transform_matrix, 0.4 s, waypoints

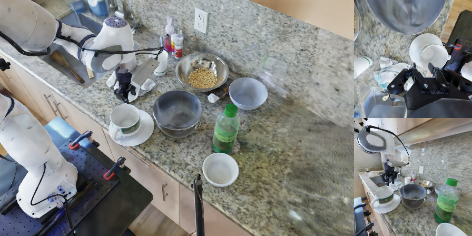R 385 -24 313, -2 0 -100, -98 -20 2, 46. Camera -66 -632 1181, 45 37 -81, 63 -78 -1
matrix: 0.201 -0.979 -0.025 0.385 -0.980 -0.201 -0.003 -0.024 -0.002 0.025 -1.000 0.313; gripper: 0.046

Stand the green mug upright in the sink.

matrix: 0.209 -0.978 0.007 0.387 -0.978 -0.209 0.001 -0.028 0.001 -0.007 -1.000 0.247
